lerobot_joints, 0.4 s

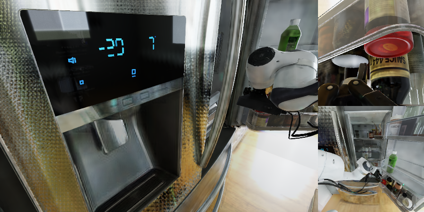R joints -56 -20 37 -144 -45 138 100, 434 -261 174, 5 -70 -71, 100 6 1, 75. Camera 265 552 498, 66 -62 -43, -69 -72 -3
{"j1.pos": -55.6, "j2.pos": -20.3, "j3.pos": 37.3, "j4.pos": -144.2, "j5.pos": -45.2, "j6.pos": 137.5, "j7.pos": 100.2, "grip.pos": 86}

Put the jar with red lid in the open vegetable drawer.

{"j1.pos": -57.2, "j2.pos": -18.3, "j3.pos": 38.9, "j4.pos": -142.2, "j5.pos": -47.1, "j6.pos": 134.9, "j7.pos": 103.1, "grip.pos": 86}
